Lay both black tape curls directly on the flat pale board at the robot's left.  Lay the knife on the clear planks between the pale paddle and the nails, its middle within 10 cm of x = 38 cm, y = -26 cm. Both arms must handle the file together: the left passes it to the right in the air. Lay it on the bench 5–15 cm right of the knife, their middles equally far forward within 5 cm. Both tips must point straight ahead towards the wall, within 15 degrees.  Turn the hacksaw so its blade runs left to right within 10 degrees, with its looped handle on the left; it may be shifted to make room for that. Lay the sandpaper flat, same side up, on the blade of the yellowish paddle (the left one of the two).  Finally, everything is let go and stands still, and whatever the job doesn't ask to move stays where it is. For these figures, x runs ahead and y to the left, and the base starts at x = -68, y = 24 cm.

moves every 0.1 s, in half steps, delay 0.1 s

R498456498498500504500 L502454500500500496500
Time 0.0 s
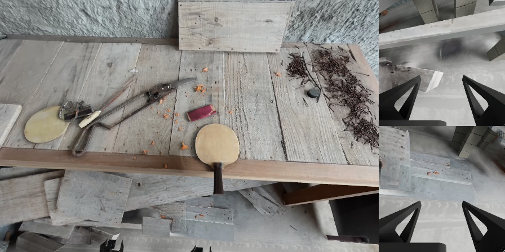C561 R511851227516564575598480496089e495799109 L370854235490567574597524492089e374799118

R496414494499502508500 L506406502499500492500
R494386497501502510500 L506378503501500488500
R497394492499502510500 L504382502499502488500
R495398490497502510500 L506388500497502488500
R496390496499502510500 L506384502499502490500
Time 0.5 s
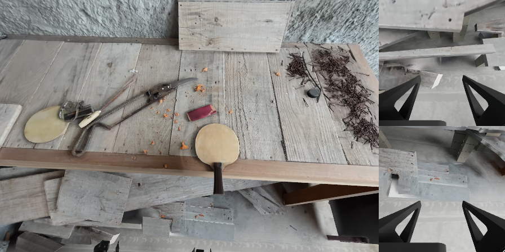C561 R510830225513567574599487495089e497799109 L372831235495568573599516493089e371799118

R494382500499502510500 L508380503499502488500
R492384501499502510500 L512380501499502488500
R488384501501500512500 L510378503501502488500
R490384499501500512500 L514378503501502488500
R490386499499502512500 L514378503501502486500
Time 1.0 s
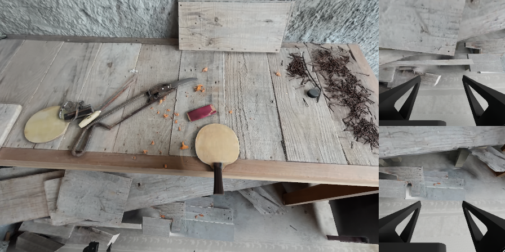C561 R510802223509569572600494493089e498794116 L372803234500569572599507493089e370794126

R488382501501502512500 L516376505501502486500
R496400502 L514398505501502492500
R504424500 L504418502
R504432498 L498428498
R502430498 L500430498
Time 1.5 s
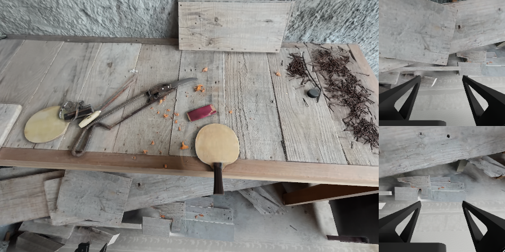C561 R507780223504568573600501493089e500783124 L376780235507568573600499492089e369782134

R504426500 L500426500
R504424500 L502426500
R504426500500500498500 L500426498
R502448498496502498500 L498450498
R502448496496504498500 L498450500
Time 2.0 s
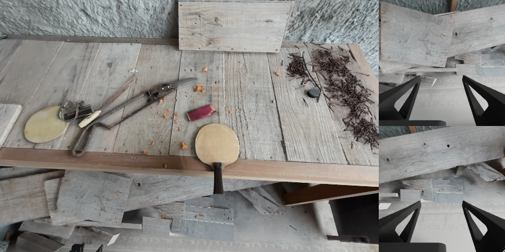C561 R507766224503568573600501494089e501770124 L377765234507568573600499492089e369769135

R504440496 L500442500
R502434496 L504432500
R500432496 L504426500
R500430500500500498500 L504424500
R500452498494502498500 L502446500
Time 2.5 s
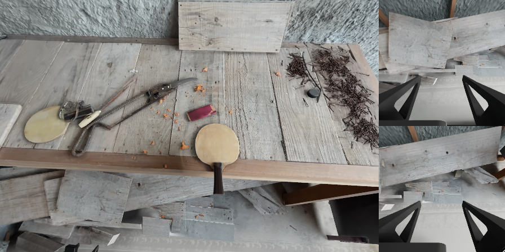C561 R507753224504568574600501494089e501757125 L377754234507568573600499492089e368757135

R498450496494502498500 L502446500
R500442496 L502438500
R500432496 L502428500
R502432498500500498500 L504424500
R500452498496504500500 L502448500
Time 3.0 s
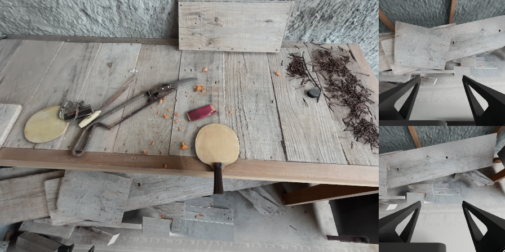C561 R507741224504568573600501494089e501745125 L377742234507568573600499492089e369744135

R500452496494504500500 L502446500
R498442496 L502438500
R498436496 L502428500
R500434498500500498500 L504424500
R500454496494502498500 L502448500
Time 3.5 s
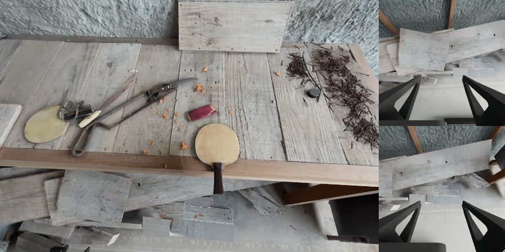C561 R507728224504568574600501493089e500733125 L378730234507568573600499492089e370732135

R498452496 L502444500
R498444496 L502438500
R502436496 L502428500
R500432496 L504426500
R500432498500500498500 L502426498
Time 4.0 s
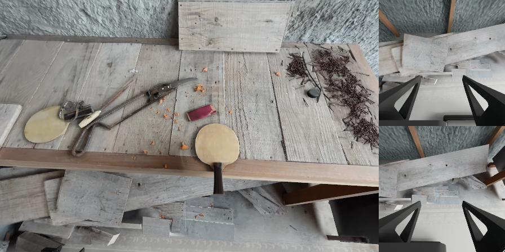C561 R506716224504568573600501494089e500720125 L379717234507568573600499492089e370720135

R500452496496504498500 L502446500
R500450496494504500500 L502446500
R498444496 L504436500
R498434496 L504430500
R498432498500500498500 L504426500
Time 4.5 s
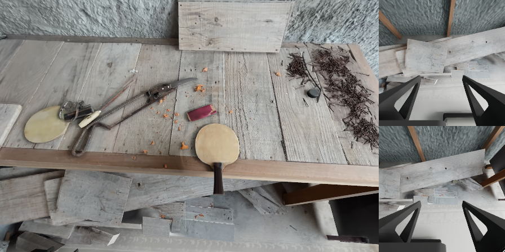C561 R506704224505568573600501493089e500708125 L380705234507568573600499492089e371708135

R498452496496502498500 L502448498
R498450496 L502448498
R498444496 L504438498
R500436498 L504428500
R500434498500500500500 L504424500
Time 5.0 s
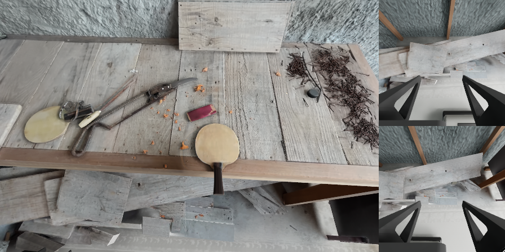C561 R505692224505568573600501493089e499696125 L380693234506568573600499492089e372696135

R500452496496502500500 L502448500
R498450496 L504448498
R498444498 L504438498
R500436498 L504428500
R498432498 L504426500
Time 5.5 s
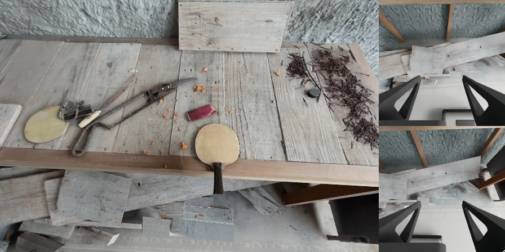C561 R505679224504568573600501493089e499683125 L381680234506568573600499492089e372684135

R500432498500500498500 L504424500
R500454496494502498500 L504448498
R498450496494502498500 L504446498
R498440498 L506436500
R502434498 L504428500
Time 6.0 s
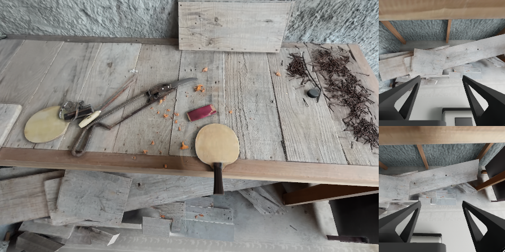C561 R504667224504568573600501494089e499671125 L382668234506568573600499492089e373671135

R502432498500502498500 L504426498
R500452496496504498500 L504448498
R500450496496504498500 L504448498
R498444496 L506438498
R500436496 L504430500
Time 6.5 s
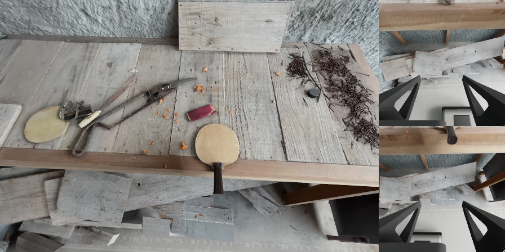C561 R504655224505568573600500493089e498659125 L383655234506568573600500492089e374659135

R498432498 L504428500
R500430500500500500500 L504428500500502500500
R500450496496502500500 L504448498496500500500
R498448496 L504446498
R502428528506502498500 L506424528506498502500
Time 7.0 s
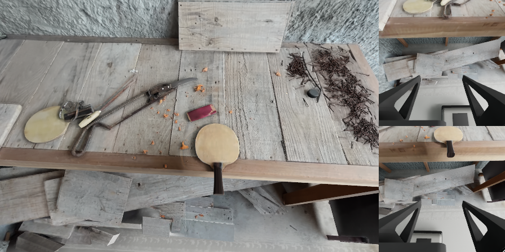C561 R504642224504568573600501494089e498646125 L383643234507567574600499491089e374647135

R507410558514502497500 L505406560516498501500
R507396580522502498500 L508394578522500500500
R505394580526502498500e492448555 L508396578524502498500
R502400578524500498500e488450551 L508400578522502498500e516446549
R496402579524498498500 L506402576522500500500e522446548
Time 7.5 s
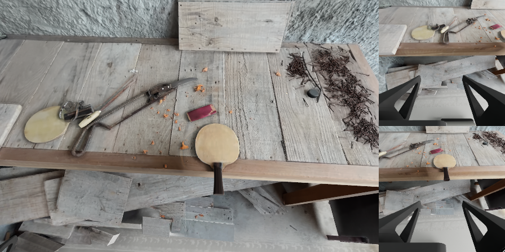C561 R506622238507557582600500491089e499634134 L385622248507556582600500492089e374634144

R496434550516498499500 L512436547514502499500
R495472518506500500500 L509472515506502500500
L504498502
L502504500
hold
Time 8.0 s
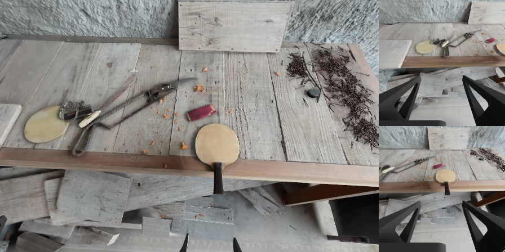C561 R506611246507549587600500492089e498628139 L385612256506549587600500493089e376628149

hold
L504498502
hold
hold
hold
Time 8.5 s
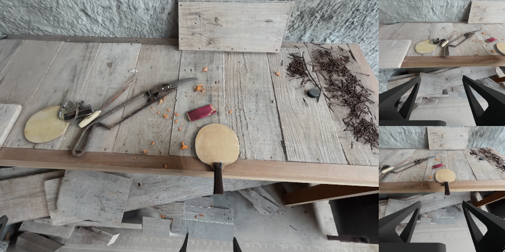C561 R506612246507549587600500492089e498628139 L385612256506549587600500492089e377628149

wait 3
B505500499
B510500500
B514499500
B518499501
B519499501
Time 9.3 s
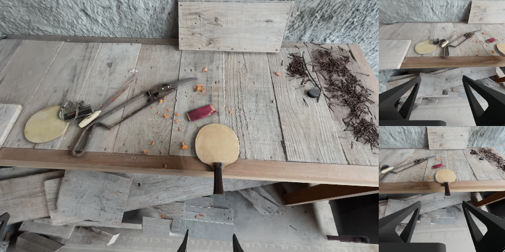C561 R506612248507550587600500492089e498628141 L386612258507549587600500492089e377628151

B519499501
B519498501
B519498501
B519498501
B519498501
